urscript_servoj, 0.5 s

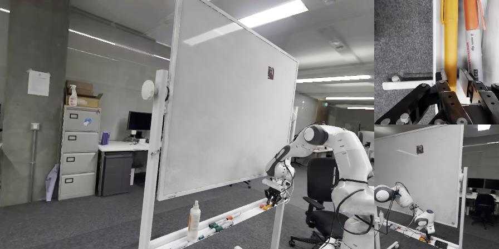R joints -34 30 2 -117 15 148 44, 516 -302 4, 9 12 -99, 99 2 10, 23. Camera -123 1055 577, 78 -63 -5, -62 -78 12
servoj([-0.5894, 0.5295, 0.0345, -2.0407, 0.2637, 2.5794, 0.7604])
rq_move(187)

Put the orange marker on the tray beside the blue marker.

servoj([-0.5917, 0.5248, 0.0361, -2.0464, 0.2645, 2.5815, 0.7591])
rq_move(255)
